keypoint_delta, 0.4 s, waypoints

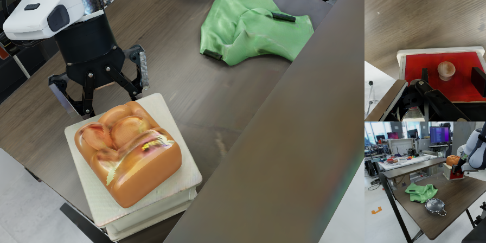R -99 497 254, 22 86 -46, 92 -2 40, 61. Camera 562, 0 89 45, 100 0 0

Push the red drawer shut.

R500499491501501503492504502
